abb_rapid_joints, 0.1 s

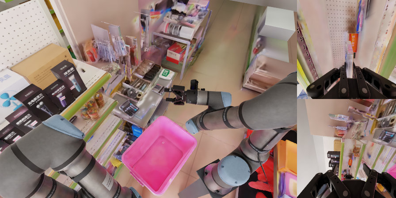R joints -83 -100 -143 50 134 75, 452 -194 547, 61 77 -17, -3 -18 -98, 88. L joints -65 -130 -150 90 116 88, 423 481 419, 62 77 -16, -14 -10 -99, 23. Camera 16 107 1186, 56 -26 -79, -42 -91 0
T_ROB_R: MoveAbsJ [-83.3,-99.9,-143.2,49.7,134.1,75.3], vmax, fine, tool0;
T_ROB_R: g_MoveTo 87.6;
T_ROB_L: MoveAbsJ [-64.8,-129.8,-150.3,89.8,115.5,87.7], vmax, fine, tool0;
T_ROB_L: g_MoveTo 23.5;

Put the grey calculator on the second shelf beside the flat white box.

T_ROB_R: g_MoveTo 87.4;
T_ROB_L: MoveAbsJ [-60.1,-130.7,-150.4,89.1,111.0,88.5], vmax, fine, tool0;
T_ROB_L: g_MoveTo 0.2;
